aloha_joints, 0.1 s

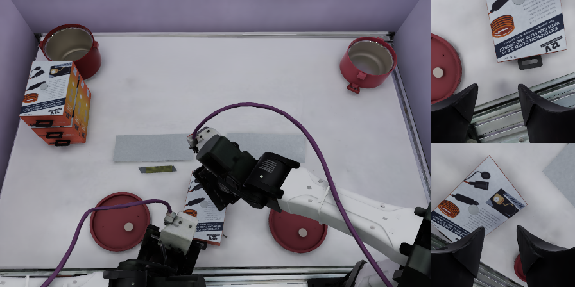R joints 55 94 72 -39 8 14, 226 -7 110, 37 31 -88, 63 -77 -1, 46. L joints -89 65 36 -44 -44 -59, 97 108 73, 68 -20 -70, -36 -93 -9, 61. Camera -2 28 854, 42 -3 -91, -3 -100 2
[-1.560, 1.134, 0.626, -0.764, -0.761, -1.026, 0.75, 0.954, 1.637, 1.252, -0.688, 0.134, 0.236, 0.57]

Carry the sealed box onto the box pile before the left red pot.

[-1.598, 1.384, 0.765, -0.735, -0.861, -1.264, 0.75, 0.758, 1.421, 1.105, -0.712, 0.089, 0.128, 0.65]
